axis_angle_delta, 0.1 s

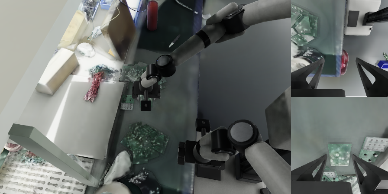R 511 -84 15, -1 0 -100, 99 16 -1, 73. L 295 192 140, -3 2 -100, -100 -4 3, 89. Camera 435 379 821, 9 -50 -86, -98 -18 0

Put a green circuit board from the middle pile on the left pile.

right position: 0.0 0.0 0.0; gripper: 3.9
left position: 0.2 -0.1 0.1; gripper: 8.9
